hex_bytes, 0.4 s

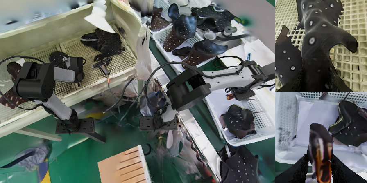R 478 638 286, 40 91 13, 31 0 -95, 35. L -437 784 501, -64 58 50, 75 32 58, 33. Camera 880, 0 91 42, 100 0 0

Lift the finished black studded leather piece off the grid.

7FF80A8027FD7FF807FFF8F37836CA8018047F4FFF
